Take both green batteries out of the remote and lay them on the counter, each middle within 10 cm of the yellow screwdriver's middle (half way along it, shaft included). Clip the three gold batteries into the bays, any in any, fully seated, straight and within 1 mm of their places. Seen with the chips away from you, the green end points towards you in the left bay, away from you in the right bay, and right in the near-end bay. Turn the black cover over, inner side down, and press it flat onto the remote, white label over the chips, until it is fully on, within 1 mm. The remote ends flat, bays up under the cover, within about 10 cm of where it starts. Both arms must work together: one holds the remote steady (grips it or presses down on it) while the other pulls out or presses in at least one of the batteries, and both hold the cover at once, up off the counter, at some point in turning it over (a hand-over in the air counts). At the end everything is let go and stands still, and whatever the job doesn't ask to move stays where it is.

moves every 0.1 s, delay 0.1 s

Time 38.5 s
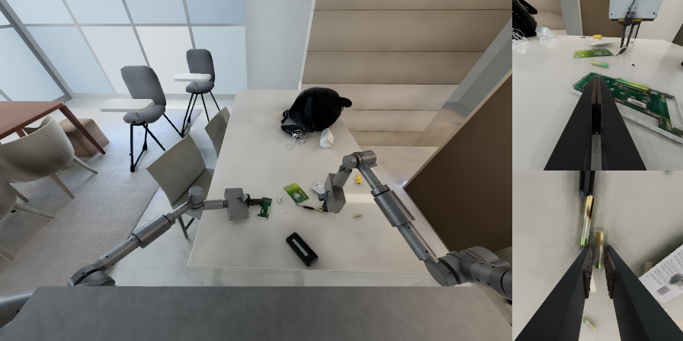C544 R583678368499600501516499599009e619619286 L507674376593528525527499404000e397622281 E500545

R499501501500500500495
R500500501500500500495
R501500501500500500495
R500495501
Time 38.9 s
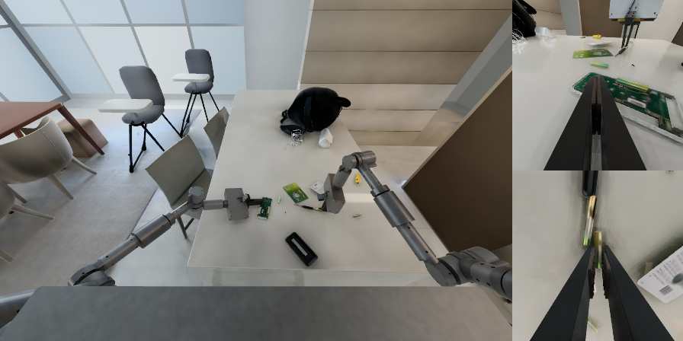C544 R582678368499600501516499599006e619619286 L507674376593528525527499404000e397622281 E500545

R500489501
R500486501
R500486501
R500486501
R500485501
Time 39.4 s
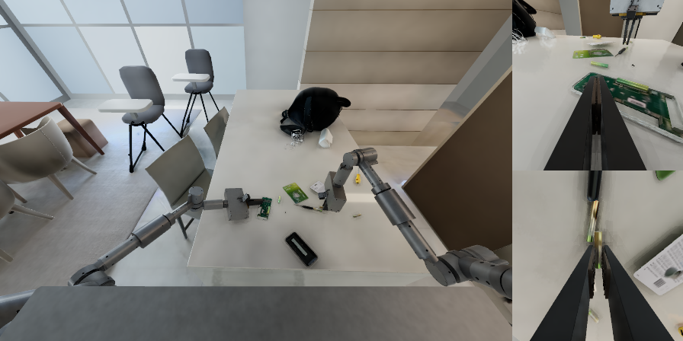C544 R582674368499600500515500599006e619618287 L507674376593528525527499404000e397622281 E500545

R500485501
R500487501
R500493500
R500498500
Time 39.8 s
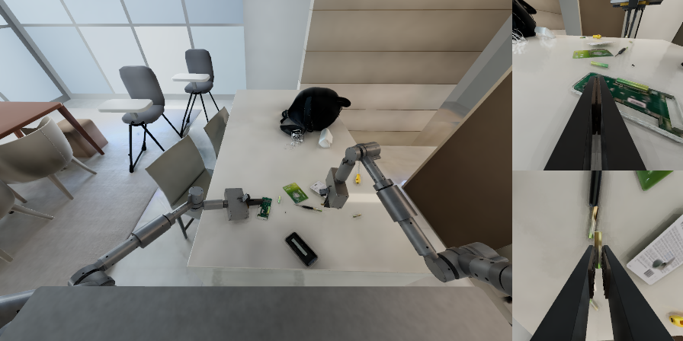C544 R582668368499600500515500599006e619617289 L507674376593528525527499404000e397622281 E500545

hold
hold
R488501501500501501495e495500502
R458504501499502502495e480500510
R421506500499503503495e462498519
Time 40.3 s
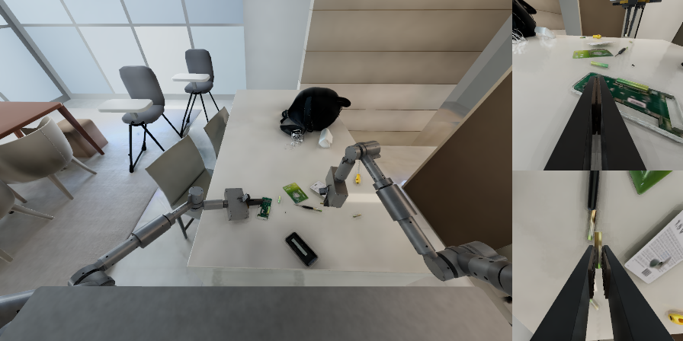C544 R578668368499600500518500598006e617617291 L507674376593528525527499404000e397622281 E500545

R391506494498502503495e447494523
R380503486499502501495e439490524
R383499479500502499495e438486521
R399498475501501498495e444485515
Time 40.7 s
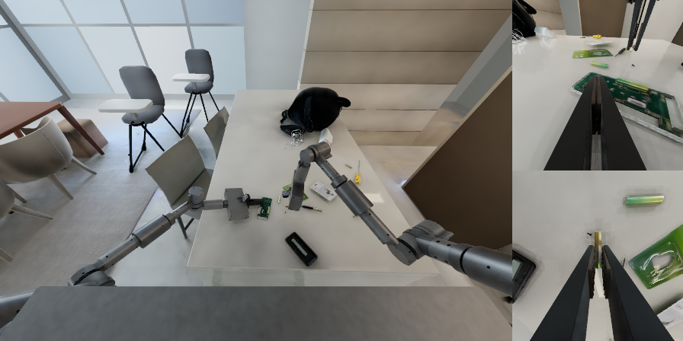C544 R535670364496600498523503597006e597614299 L507674376593528526527499404000e397622281 E500545

R424497478503501498495e456486509
R455498485e473491504
R483499494e489496502
R497500499
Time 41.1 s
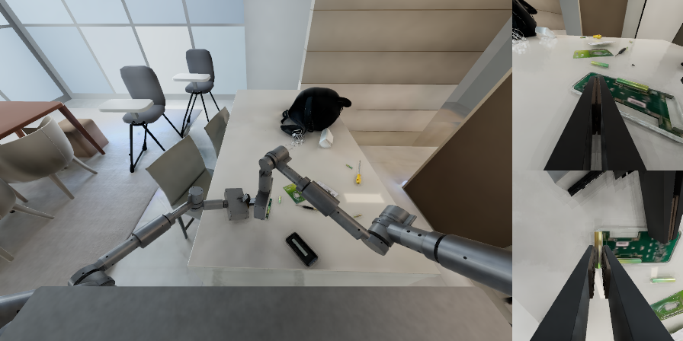C544 R507669356498600501524500597006e580610303 L507674376593528526527499404000e397622281 E500545

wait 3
R501502500
R501503500
R501504500
R502505500500499499495
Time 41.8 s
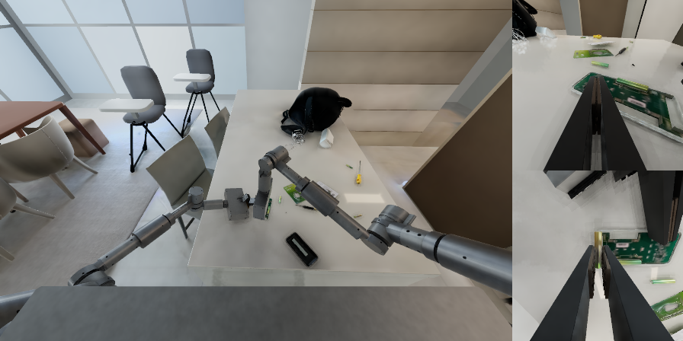C544 R507670356498600501524500597006e580610303 L507674376593528525527499404000e397622281 E500545

R502505500
R502504500
R502504500
R502504500
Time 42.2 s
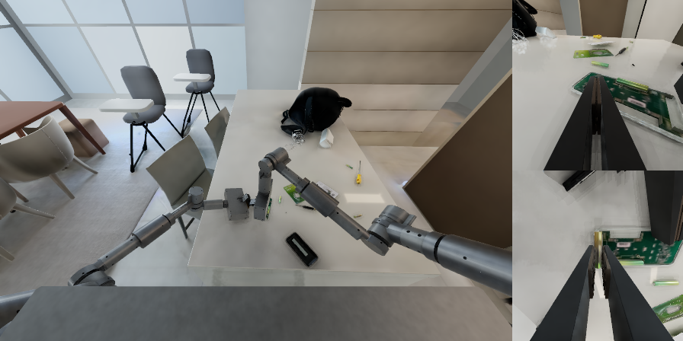C544 R507671356499600501524500597006e580610302 L507674376593528525527499404000e397622281 E500545

R502504500
R502504500e497503495
R501504500e497502495
R500502499
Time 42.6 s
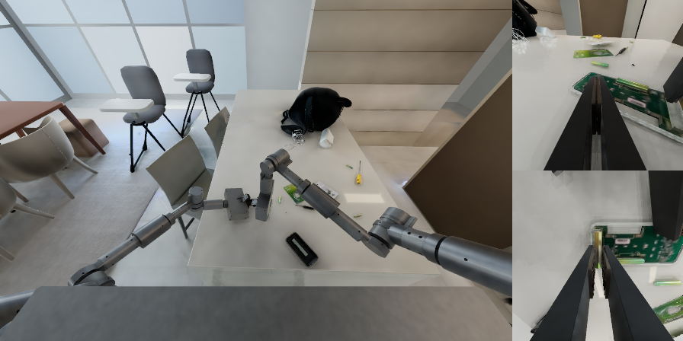C544 R509673357499600501524499597006e581611301 L507674376593528525527499404000e397622281 E500545

hold
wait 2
R500504499
R499507498500498500495
R499507498
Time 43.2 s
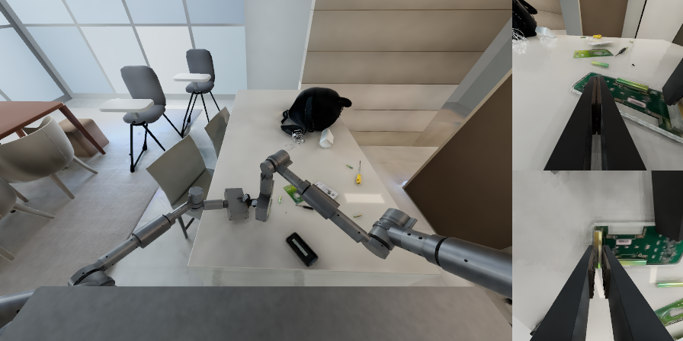C544 R509674357499600501524499597006e580611301 L507674376593528525527499404000e397622281 E500545

R500507498
R501507498
R501507499
R501505499
